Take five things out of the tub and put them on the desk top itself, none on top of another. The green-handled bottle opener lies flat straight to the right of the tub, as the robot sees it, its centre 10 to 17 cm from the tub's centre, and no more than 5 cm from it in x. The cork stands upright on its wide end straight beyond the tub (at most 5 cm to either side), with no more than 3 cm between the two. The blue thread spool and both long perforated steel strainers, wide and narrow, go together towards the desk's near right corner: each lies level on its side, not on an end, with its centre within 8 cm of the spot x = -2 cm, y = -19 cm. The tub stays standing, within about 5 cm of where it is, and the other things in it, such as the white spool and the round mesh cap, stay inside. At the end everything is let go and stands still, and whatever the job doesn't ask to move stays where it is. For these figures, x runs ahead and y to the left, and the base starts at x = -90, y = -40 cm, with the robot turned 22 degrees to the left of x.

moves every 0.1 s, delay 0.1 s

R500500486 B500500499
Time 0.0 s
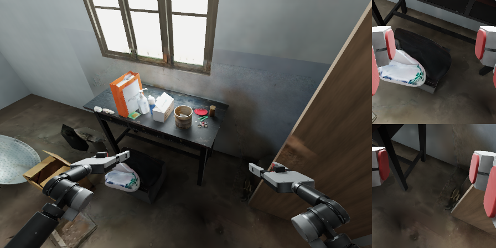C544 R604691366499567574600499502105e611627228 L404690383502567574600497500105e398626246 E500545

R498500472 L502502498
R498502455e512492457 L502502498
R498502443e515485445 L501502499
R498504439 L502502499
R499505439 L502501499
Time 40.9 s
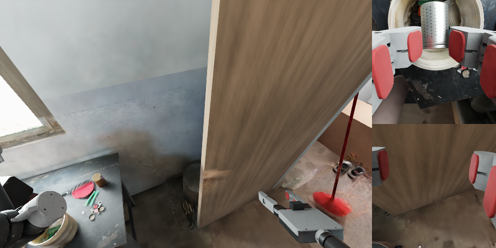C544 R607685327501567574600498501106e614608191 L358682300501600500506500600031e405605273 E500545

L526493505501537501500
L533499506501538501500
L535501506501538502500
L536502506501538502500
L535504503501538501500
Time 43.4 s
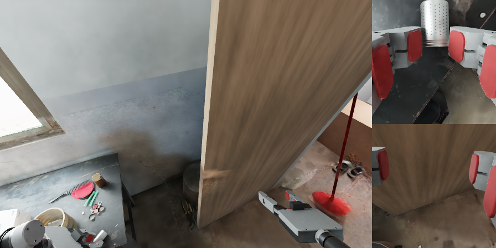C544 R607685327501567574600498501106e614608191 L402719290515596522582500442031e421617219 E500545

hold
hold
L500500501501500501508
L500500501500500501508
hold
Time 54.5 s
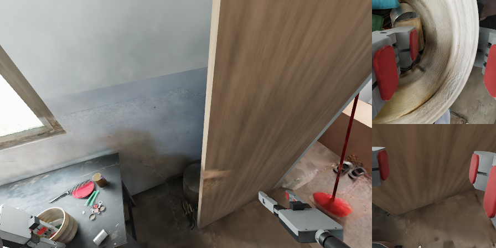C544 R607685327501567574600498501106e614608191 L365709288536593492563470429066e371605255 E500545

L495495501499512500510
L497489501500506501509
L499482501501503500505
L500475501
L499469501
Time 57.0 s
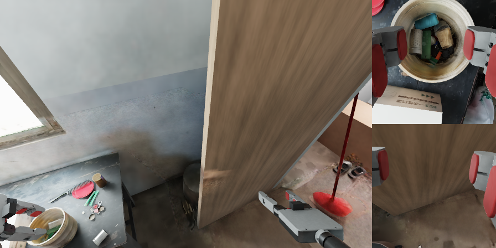C544 R607685327501567574600498501106e614608191 L356681299519597513554501416080e374609249 E500545

hold
hold
hold
hold
hold
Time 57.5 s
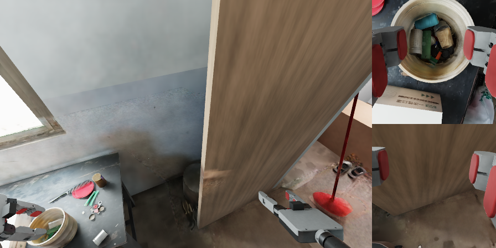C544 R607685327501567574600498501106e614608191 L356681299519597513554501416080e374609249 E500545

hold
hold
hold
hold
hold
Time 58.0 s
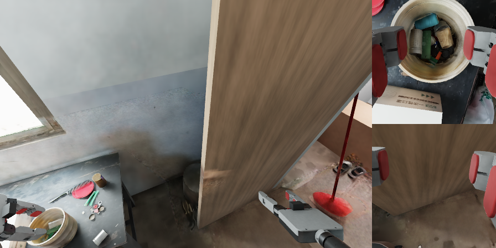C544 R607685327501567574600498501106e614608191 L356681299519597513554501416079e374609249 E500545

hold
hold
hold
hold
hold
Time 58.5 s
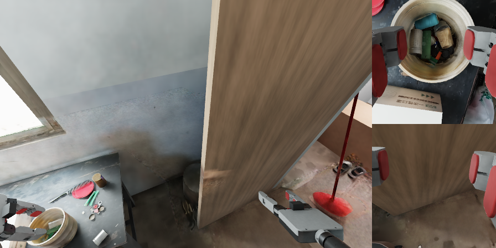C544 R607685327501567574600498501106e614608191 L356681299519597513554501416079e374609249 E500545

hold
hold
hold
hold
hold
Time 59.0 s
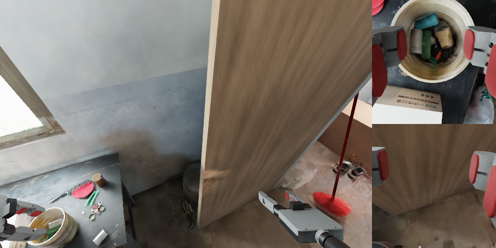C544 R607685327501567574600498501106e614608191 L356681299519597513554501416079e374609249 E500545

hold
hold
hold
hold
hold
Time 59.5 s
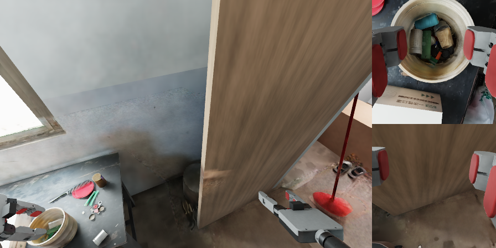C544 R607685327501567574600498501106e614608191 L356681299519597513554501416079e374609249 E500545

hold
hold
hold
hold
hold
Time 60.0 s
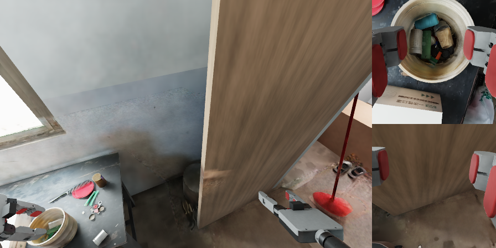C544 R607685327501567574600498501106e614608191 L356681299519597513554501416079e374609249 E500545

hold
hold
hold
hold
hold
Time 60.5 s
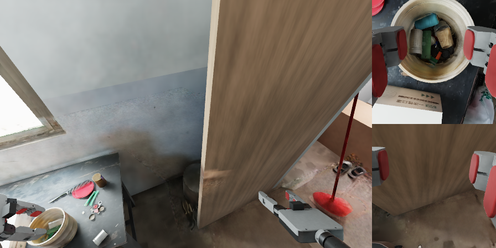C544 R607685327501567574600498501106e614608191 L356681299519597513554501416079e374609249 E500545

hold
hold
hold
hold
hold
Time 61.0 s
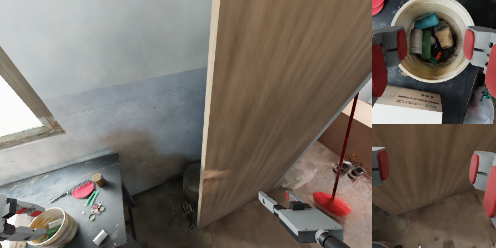C544 R607685327501567574600498501106e614608191 L356681299519597513554501416079e374609249 E500545

hold
hold
hold
hold
hold
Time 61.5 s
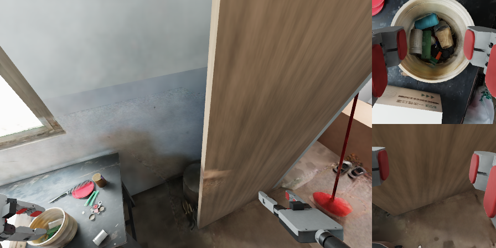C544 R607685327501567574600498501106e614608191 L356681299519597513554501416079e374609249 E500545

hold
hold
hold
L500500499499481501500
L501500499498462503500
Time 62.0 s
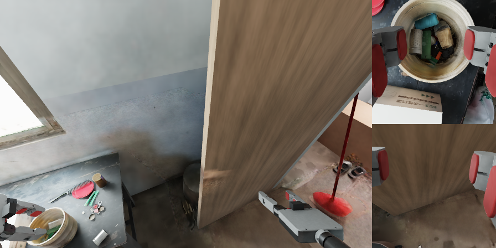C544 R607685327501567574600498501106e614608191 L356681299518597514559501419079e376609250 E500545

L503501500498458503500
L502502499498457503500
L504502499498458503500
L505502499498458503500
L505501501498458503500
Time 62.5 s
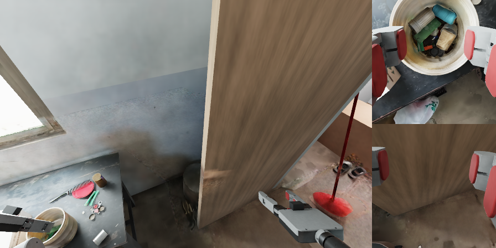C544 R607685327501567574600498501106e614608191 L356682297498599516599503489079e396615253 E500545

L505501501498458502500
L504501500498458503500
L504501500498458503500e536486523
L504501500497458500492e523483527
L504500504498458498493
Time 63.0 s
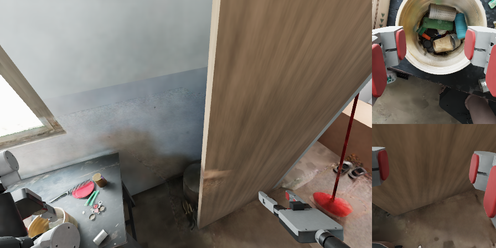C544 R607685327501567574600498501106e614608191 L357682297484599504574510566076e415611263 E500545

L502500502497458498490
L502500501497458497492
L501500500497458497493
L501501499497458497492
L500500500498458497493
